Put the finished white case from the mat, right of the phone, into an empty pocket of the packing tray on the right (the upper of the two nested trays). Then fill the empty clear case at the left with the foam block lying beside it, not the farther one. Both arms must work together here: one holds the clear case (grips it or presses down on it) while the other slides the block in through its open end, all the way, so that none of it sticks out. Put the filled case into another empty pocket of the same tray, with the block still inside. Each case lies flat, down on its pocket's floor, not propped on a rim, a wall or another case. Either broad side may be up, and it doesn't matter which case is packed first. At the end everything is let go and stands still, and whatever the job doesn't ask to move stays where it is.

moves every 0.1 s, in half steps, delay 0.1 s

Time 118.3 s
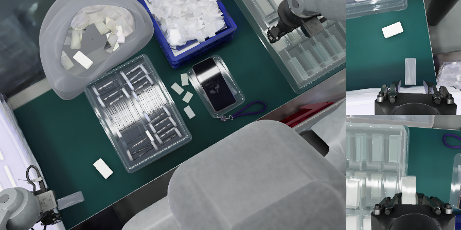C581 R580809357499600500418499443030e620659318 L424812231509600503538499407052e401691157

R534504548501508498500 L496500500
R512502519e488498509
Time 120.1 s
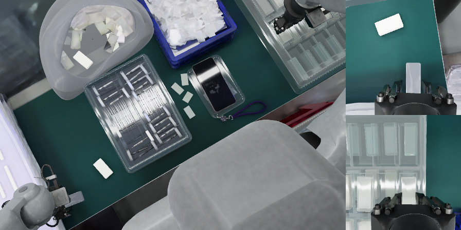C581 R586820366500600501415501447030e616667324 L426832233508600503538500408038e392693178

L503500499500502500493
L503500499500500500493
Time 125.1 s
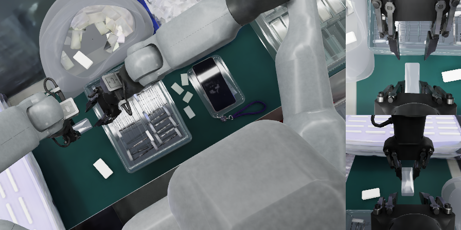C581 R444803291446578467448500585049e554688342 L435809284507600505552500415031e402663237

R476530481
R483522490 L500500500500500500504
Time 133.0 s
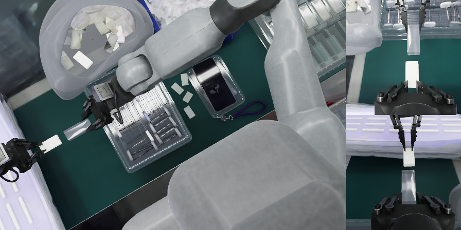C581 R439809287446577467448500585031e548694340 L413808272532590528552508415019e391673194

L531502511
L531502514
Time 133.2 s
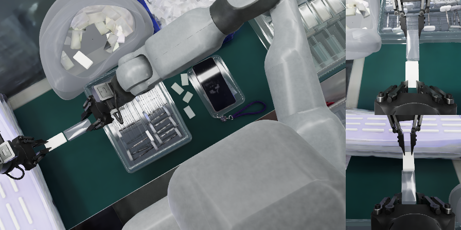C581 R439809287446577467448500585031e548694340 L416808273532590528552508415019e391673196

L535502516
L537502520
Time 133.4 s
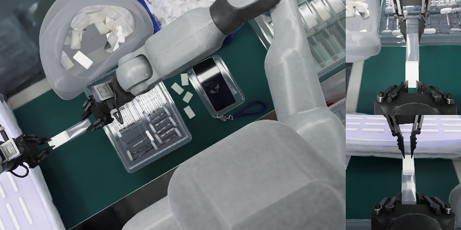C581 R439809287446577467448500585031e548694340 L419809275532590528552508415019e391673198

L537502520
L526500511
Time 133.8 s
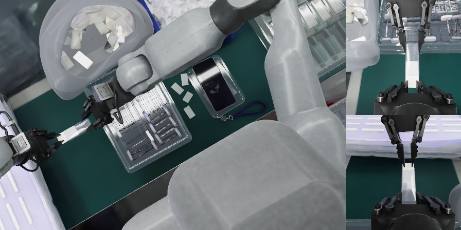C581 R439809287446577467448500585031e548694340 L425808278533590528552508415019e391673202

hold
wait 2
L501502498498498499516
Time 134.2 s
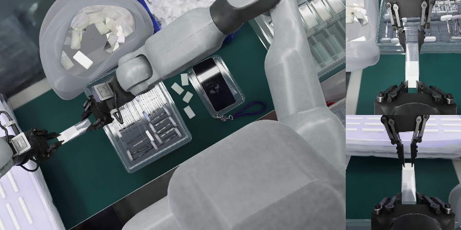C581 R439809287446577467448500585031e548694340 L425808278533590528552507415019e391673202

L501502498498498499516
L500502500500500500512
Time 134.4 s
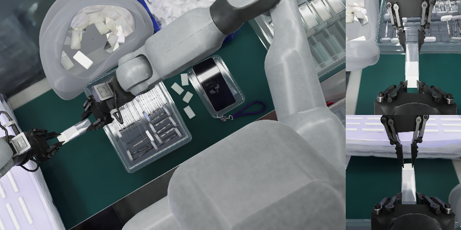C581 R439809287446577467448500585031e548694340 L425809278533590528552507415027e391673202

hold
hold
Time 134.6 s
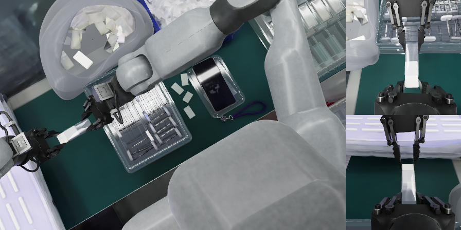C581 R439809287446577467448500585031e548694340 L425809278533590527552507415033e391673202

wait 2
L498500499505500487500
L495500497512500477500
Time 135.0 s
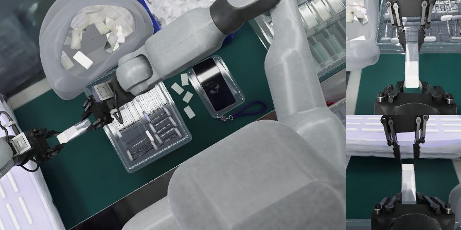C581 R439809287446577467448500585031e548694340 L425808278535589528552507415034e391674201

L478506489518498462500
L478506489525500447500
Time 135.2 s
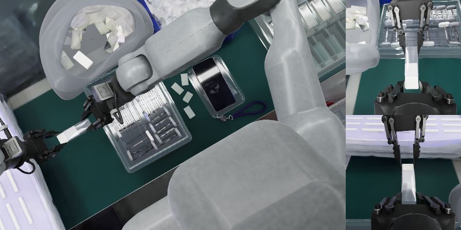C581 R439809287446577467448500585031e548694340 L426808278545583533552506415034e390677198

L464514483525498447500
L463516485524498449500
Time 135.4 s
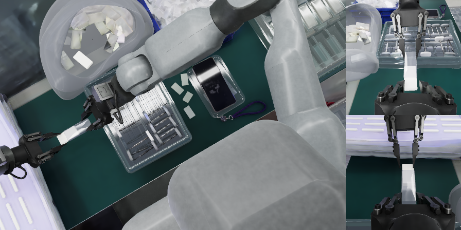C581 R439809287446577467448500585031e548694340 L425807277562568540552503415034e390683197

L469514489517500464500e502584513
L473518491510500480500e505580484
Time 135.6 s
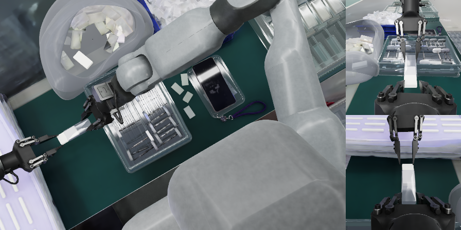C581 R439809287446577467448500585031e548694340 L423808276573552545552500415034e390692199

L483504501506498490477
L490502501502498497477
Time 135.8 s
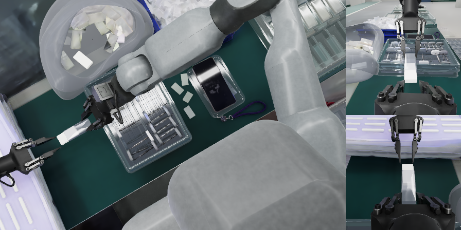C581 R439809287446577467448500585031e548694340 L421809275576546546552500414031e390698198

L496498502502498501483
L500500500500500500495
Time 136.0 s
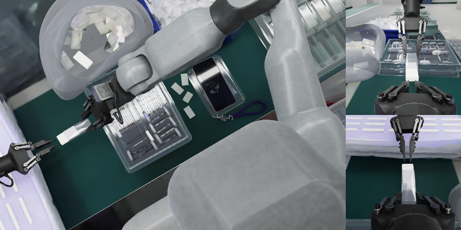C581 R439809287446577467448500585031e548694340 L420809275576545547552500415014e390700197

hold
hold
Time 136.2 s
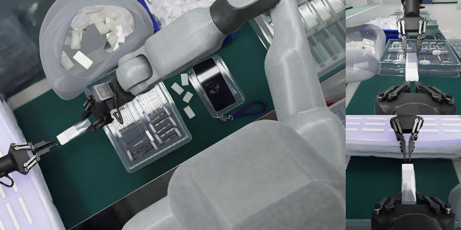C581 R439809287446577467448500585031e548694340 L420809275576545547552500415011e390700197

hold
L514502508
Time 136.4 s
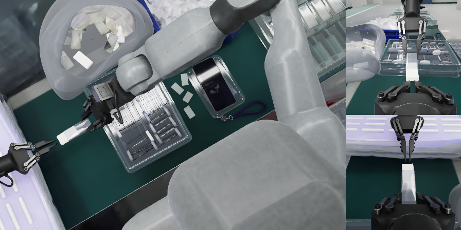C581 R439809287446577467448500585031e548694340 L420809275576545546552500415011e390700198

L526502515
L535500519
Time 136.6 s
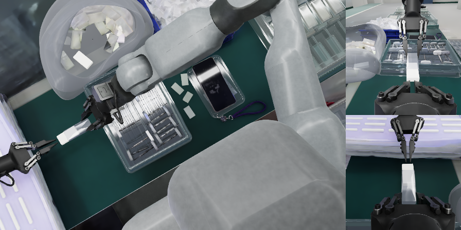C581 R439809287446577467448500585031e548694340 L421809276576545547553500415011e390700198

L534500518
L528500515
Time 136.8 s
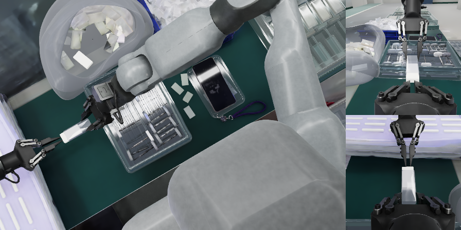C581 R439809287446577467448500585031e548694340 L425809278576545547553500415011e390700199

L523500512
L512498507
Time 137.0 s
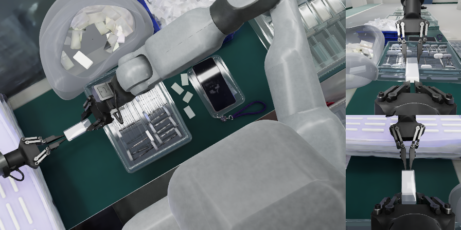C581 R439809287446577467448500585031e548694340 L427810279576545547552500415011e390700199

L505498503
hold
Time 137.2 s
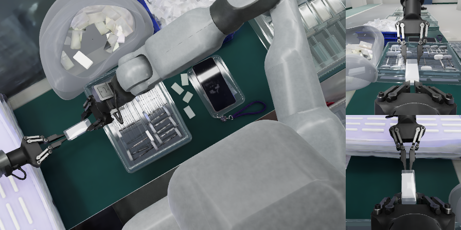C581 R439809287446577467448500585031e548694340 L428809280576545547552500415011e390700200

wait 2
R519500511 L483500490
R538500523 L468500479
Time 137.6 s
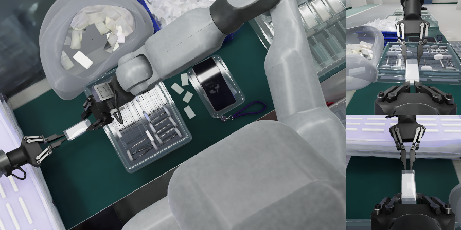C581 R439809287446577467448500585031e548694341 L428809280576545546552500415011e390700200

R568494546500512500490 L449488472500498500518
R587486554500522500490 L445474467500498500518
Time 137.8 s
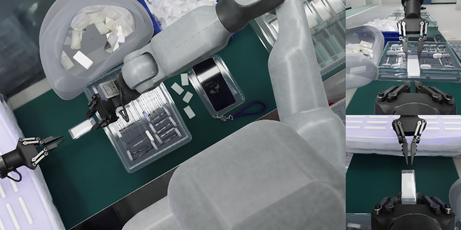C581 R444809289446577467448500586031e553693341 L425809277577545546552500414013e390699198

R608482560500530500490 L441456470501498503540
R618478564500534500490 L444444473502498501532
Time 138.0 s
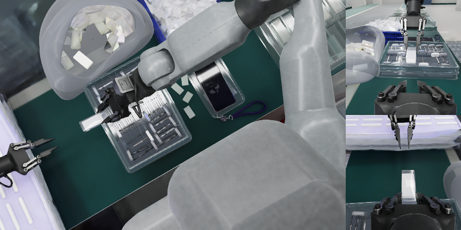C581 R453808294443577472455500590031e563691343 L419806274576545546552499415030e390698195

R624478565498536499490e666492483 L457452482502498501535
R624478565500536500490e668496468 L469466486502500501520
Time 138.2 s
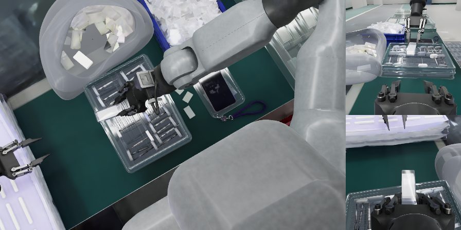C581 R464806300441577478466500594031e577690342 L414800271576545547552500415055e390695191

R623476567499538502490 L485482494500500500511e503502479
R624478565497536501490 L493494500e502508485
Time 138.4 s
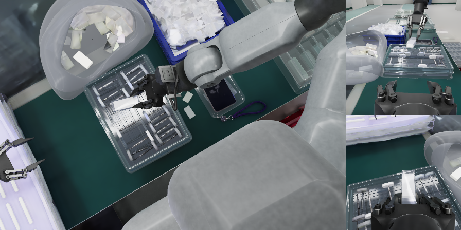C581 R476804306438577486477500597031e593689339 L412797270576545546552500415069e390695188

R622476568500538500490
R622476568500538500490
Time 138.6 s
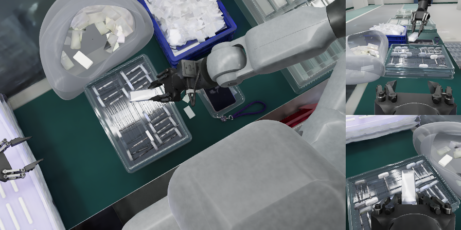C581 R488802312437577493489500599031e609688332 L411797270576546547553500415070e391695187

R622480566499538502490
R623486571501538503490
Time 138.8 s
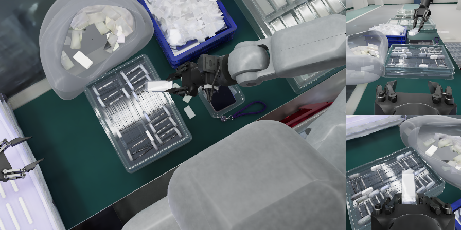C581 R500800318437578500500500600031e624688322 L411797270576545547553500415070e391695187

R624494569502538501490
R623498571500540500490
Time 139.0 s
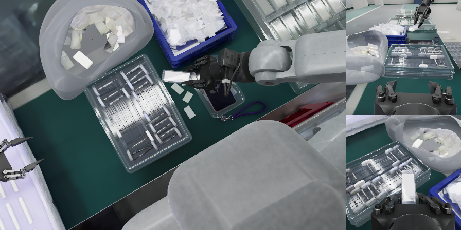C581 R512799324437578507512500599031e637690308 L411797270576545547553500415070e391695187

R624500569499540502490
R624500574501540503490
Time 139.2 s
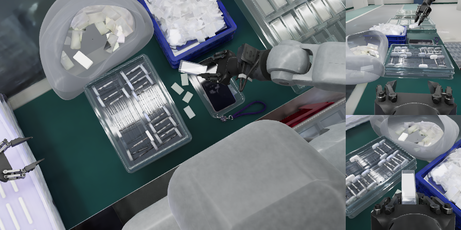C581 R524799330439578515524500597031e646694293 L411797270576545547553500415070e391695187

R629506573502540501490
R631506569500538500490
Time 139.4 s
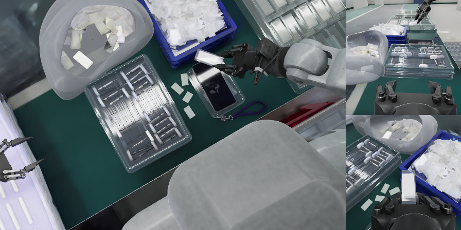C581 R535799337440577523536500593031e651696280 L411797270576545547553500415070e391695187

R630506566500538500490
R632506567501538498490
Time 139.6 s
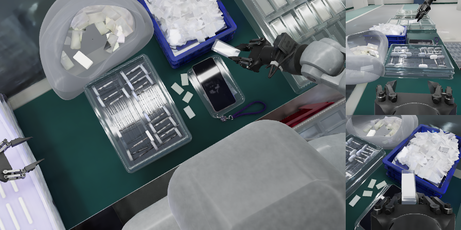C581 R548799343443577530547500588031e654697270 L411797270576545547553500415070e391695187

R630512564500536500490
R629514565500536500490
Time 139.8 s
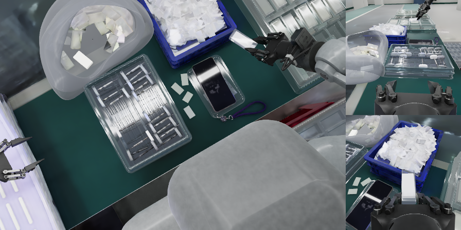C581 R560800349447577537557500582031e655697262 L411797270576545547553500415070e391695187

R628524563500536500490
R625528563501536498490e499526467
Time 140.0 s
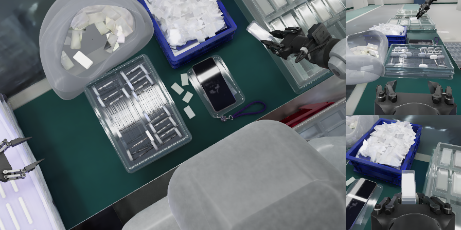C581 R572801356452577543567501574031e655698258 L411797270576545547553500415070e391695187

R619534557501534498490e496532476
R608532557502532501490
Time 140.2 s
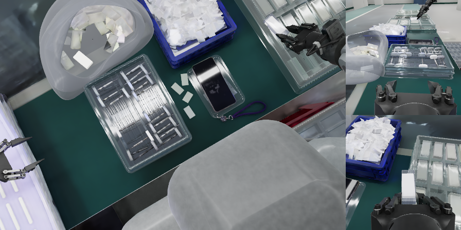C581 R584805362458577548575500566031e655700255 L411797270576545547553500415070e391695187

R580526541500524500490
R557518529500516500490
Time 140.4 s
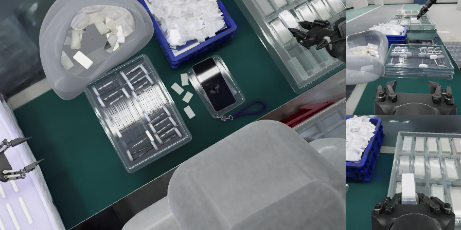C581 R594808367463577552581500558031e654702254 L411797270576545547553500415070e391695187

R525508513500508500490
R510502506
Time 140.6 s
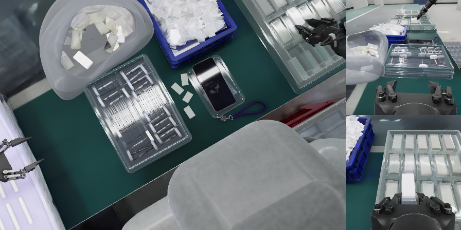C581 R598809369465577554584500555031e654703254 L411797270576545547553500415070e391695187

hold
hold
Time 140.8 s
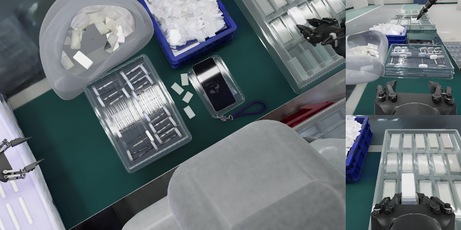C581 R599809369466577554584500554031e654703254 L411797270576545547553500415070e391695187

hold
R503520499
R502540497
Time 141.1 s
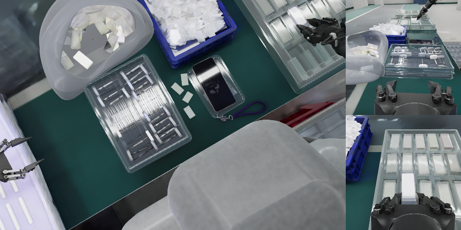C581 R599810369466577554584500554031e654703255 L411797270576545547553500415070e391695187

R503548495
R501542498
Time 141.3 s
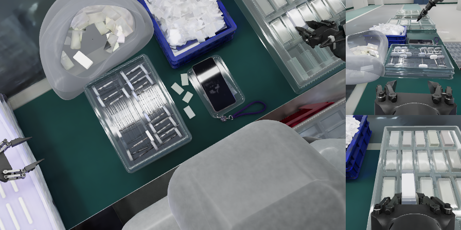C581 R599814369466577554585500553031e654704256 L411797270576545547553500415070e391695187

R502530501
R502524501
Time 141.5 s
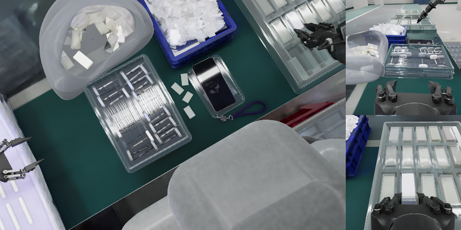C581 R599818368466577554585500553031e654705258 L411797270576545547553500415070e391695187

R501512503
R501504503
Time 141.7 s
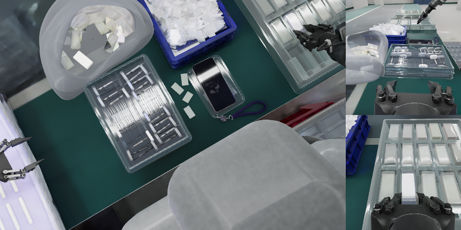C581 R599819368466577554585500553031e654706258 L411797270576545547553500415070e391695187

hold
hold
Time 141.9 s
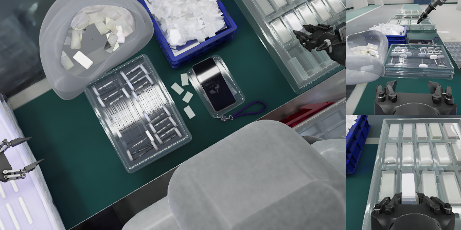C581 R599820368466577554585500553031e654706259 L411797270576545547553500415070e391695187

hold
R502500501500500500514
R502500501500500500505
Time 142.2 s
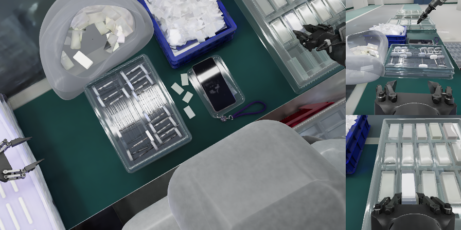C581 R599820368466577554584500553031e654706259 L411797270576545547553500415070e391695187

hold
hold
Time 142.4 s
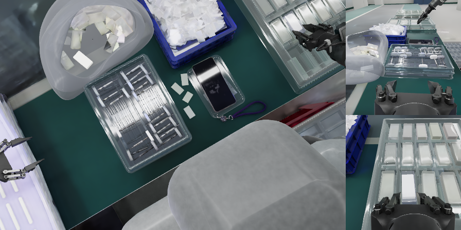C581 R599820368466577554584500554036e654706259 L411797270576545547553500415070e391695187

hold
hold
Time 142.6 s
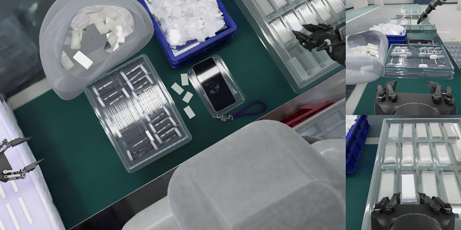C581 R599820368466577554584500554036e654706259 L411797270576545547553500415070e391695187

R501482498
R503464495
R513448475500500500515
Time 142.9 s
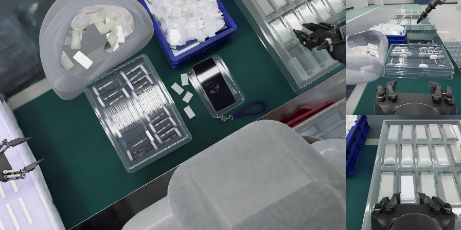C581 R599817369466577554584500554035e654705258 L411797270576545547553500415070e391695187

R525442454500500500515
R534440443500502500528
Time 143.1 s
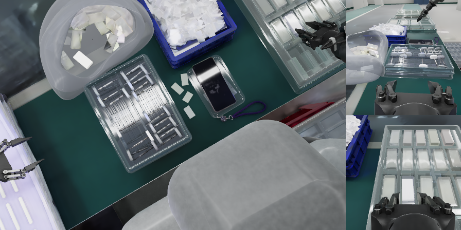C581 R600812367465577554584500554043e654703253 L411797270576545547553500415070e391695187

R539438439498502499520
R531452451497502501520
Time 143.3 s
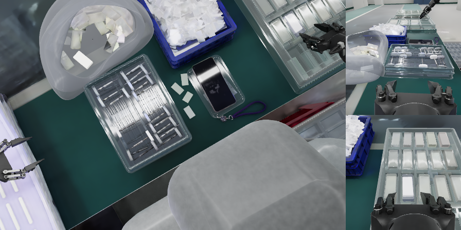C581 R603805362465577554584500554059e654699245 L411797270576545547553500415070e391695187

R525468466500502500511e491482448
R512486479500500500506e494494471
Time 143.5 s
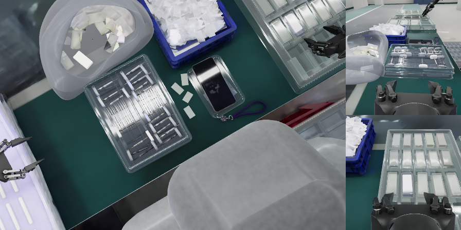C581 R606801358465577554584500554070e653696239 L411797270576545547553500415070e391695187

R503496490
R500500496
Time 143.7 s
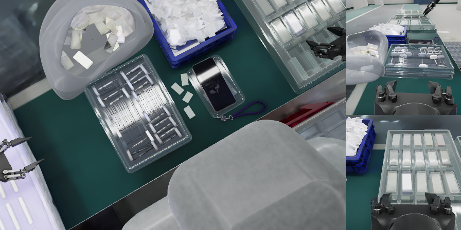C581 R607800356465577554584500554074e653696237 L411797270576545547553500415070e391695187

R500502496
R500502496
R500502496
R500502496
hold
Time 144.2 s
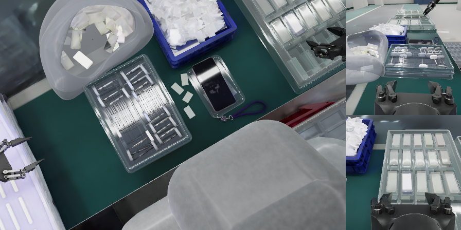C581 R607800356465577554584500554074e653696237 L411797270576545547553500415070e391695187

hold
hold
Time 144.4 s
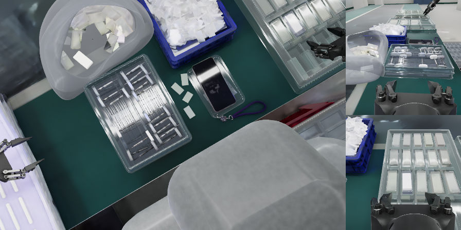C581 R607800356465577554584500554074e653696237 L411797270576545547553500415070e391695187

hold
hold
